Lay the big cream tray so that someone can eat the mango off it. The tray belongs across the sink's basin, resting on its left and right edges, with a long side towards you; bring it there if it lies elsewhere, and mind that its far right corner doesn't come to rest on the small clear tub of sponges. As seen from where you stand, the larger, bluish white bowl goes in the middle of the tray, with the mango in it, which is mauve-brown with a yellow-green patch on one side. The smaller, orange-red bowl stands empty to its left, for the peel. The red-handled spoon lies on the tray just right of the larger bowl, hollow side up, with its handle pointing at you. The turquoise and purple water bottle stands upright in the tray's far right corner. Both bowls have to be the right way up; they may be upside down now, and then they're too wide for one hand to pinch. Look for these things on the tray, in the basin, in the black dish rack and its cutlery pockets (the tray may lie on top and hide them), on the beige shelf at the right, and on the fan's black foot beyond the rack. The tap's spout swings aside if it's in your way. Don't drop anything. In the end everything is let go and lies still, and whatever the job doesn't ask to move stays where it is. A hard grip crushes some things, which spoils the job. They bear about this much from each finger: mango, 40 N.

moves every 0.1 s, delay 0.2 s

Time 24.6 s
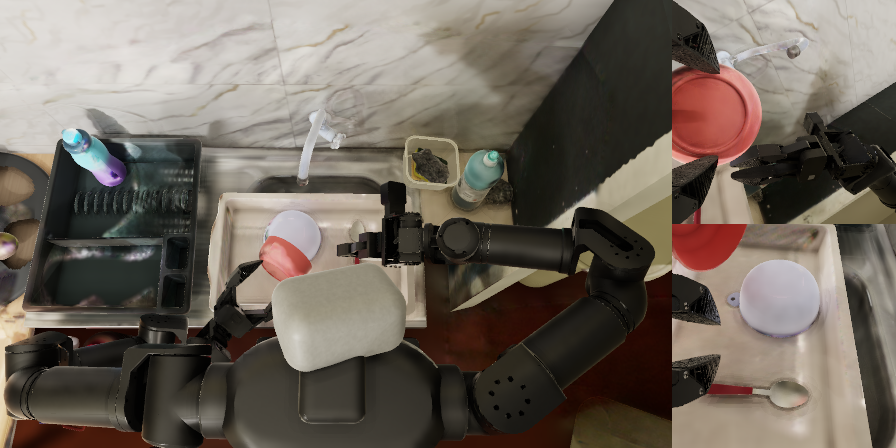C572 R502777324450586512586550506029e612693293 L467762312571482568566553446080e370712251

R495486503497498518500e508508486
R494487503497498519500
R494487502497497518500
R495488501497497518500
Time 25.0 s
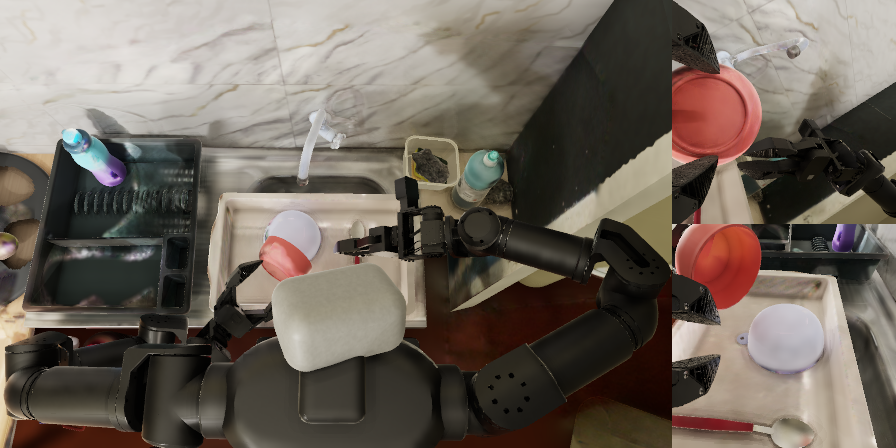C572 R498770324427569504569572506029e616695287 L467762312571482568566553446080e370712251

R495487502497497518500
R494488501497497518500
R493487501497497518500
R493487500497496518500
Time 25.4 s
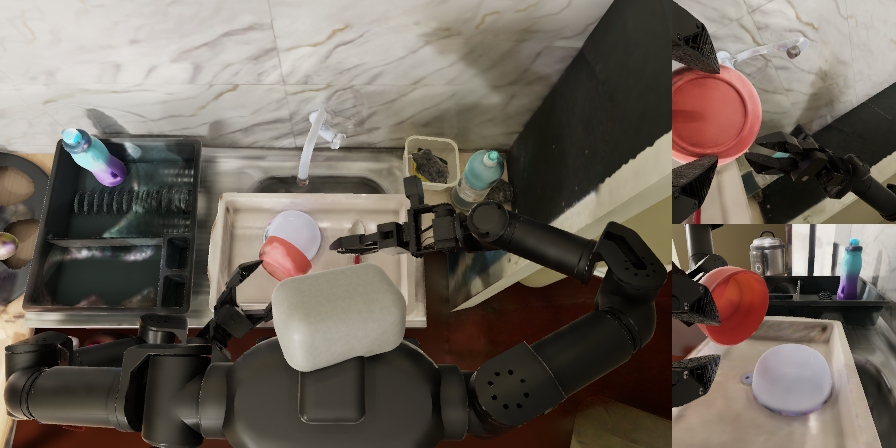C572 R495764323411546497546589505029e616697286 L467762312571482568566553446080e370712251

R493488501497497518500
R493488500497497518500e489520507
R493488499497496518500e487522508
R490488500497497517500
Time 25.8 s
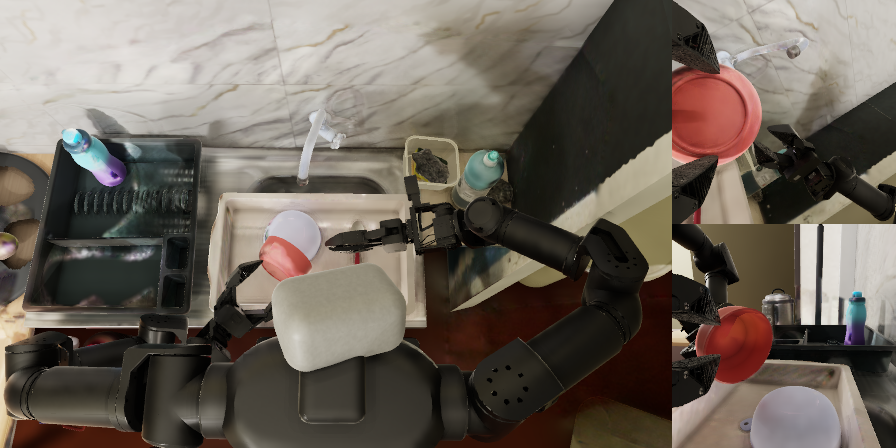C572 R492757323402520490519598502029e613702289 L467762312571482568566553446080e370712251

R488489500497497516500
R492495499498498509500
R492500499499499503500
R491499500
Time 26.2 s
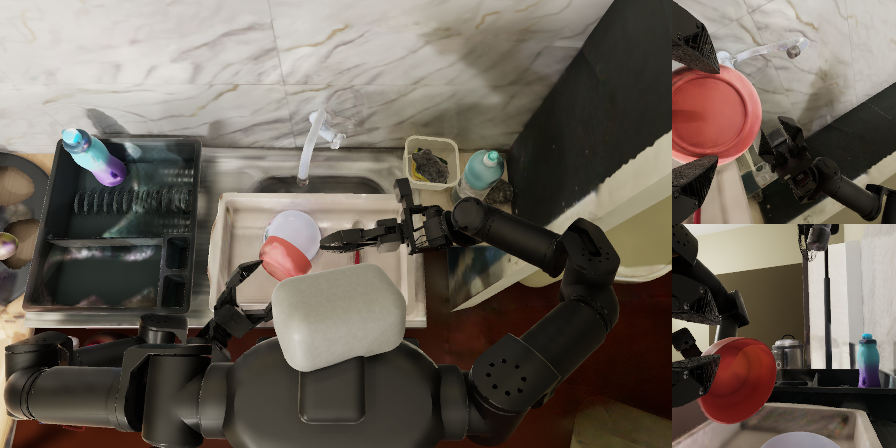C572 R488752322401496485496600497029e607709293 L467762312571482568566553446080e370712251

R490498499
R492498500
R492498499500500501500
R492498499
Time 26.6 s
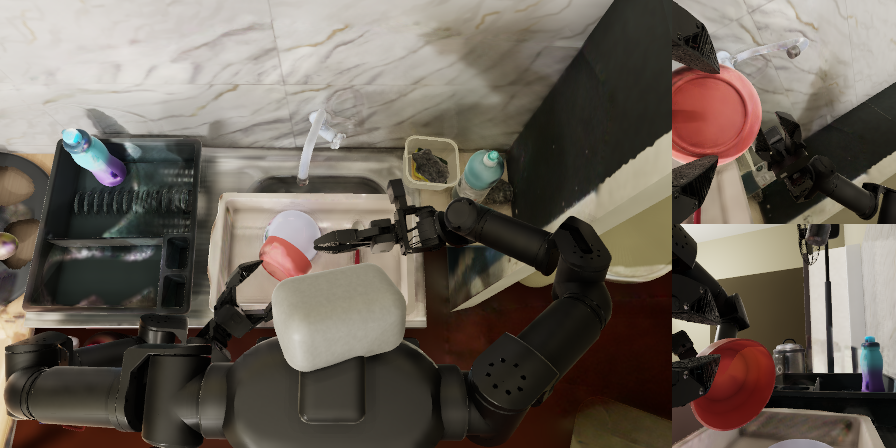C572 R485751322401494485494600496029e605711294 L467762312571482568566553446080e370712251

R492498498
R493498499501500501500
R496499499
hold
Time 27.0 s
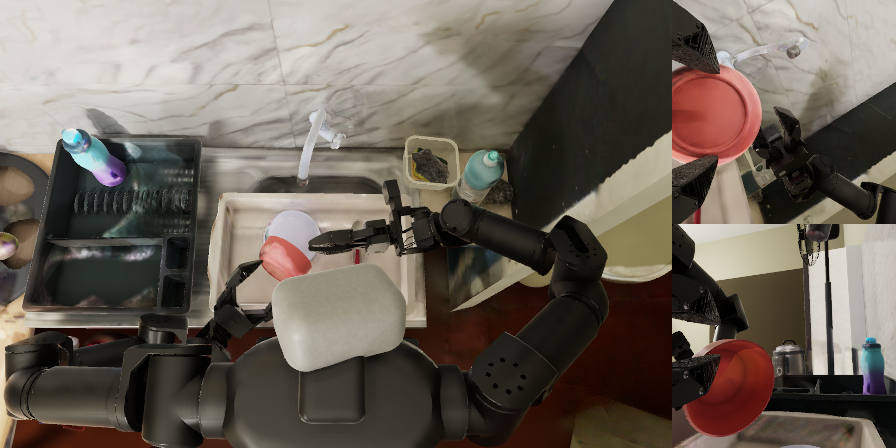C572 R482751321401493485493600496029e604712295 L467762312571482568566553446080e370712251

hold
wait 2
R490499501
R483499501500501499500
R484498500
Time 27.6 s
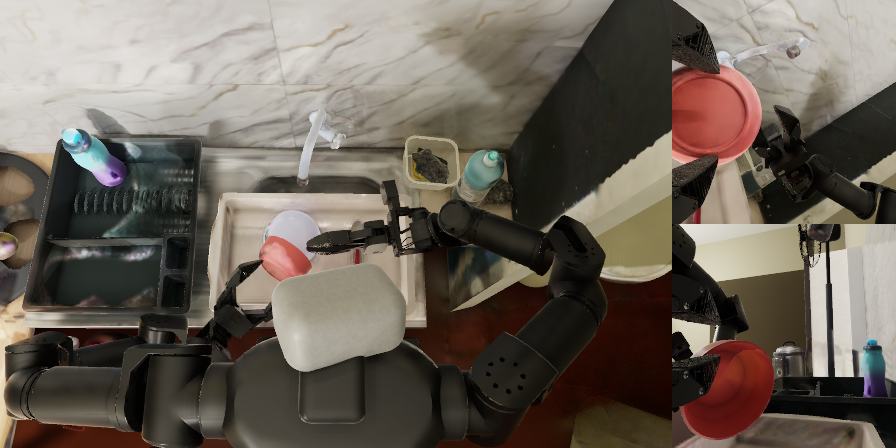C572 R480751321401492485493600497029e603712295 L467762312571482568566553446080e370712251

R488499498
R488499499
R489499498500500499500
R493499499
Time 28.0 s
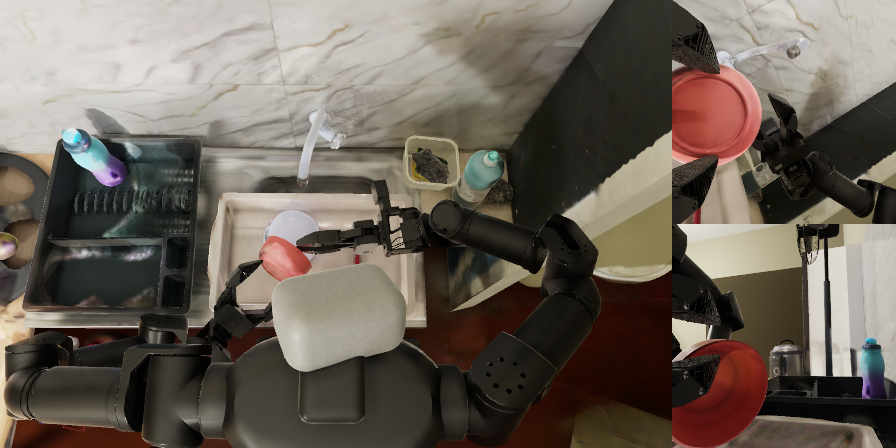C572 R475751321401493486494600497029e601714296 L467762312571482568566553446080e370712251

R495498499
R493499499
R492499499
R492499498
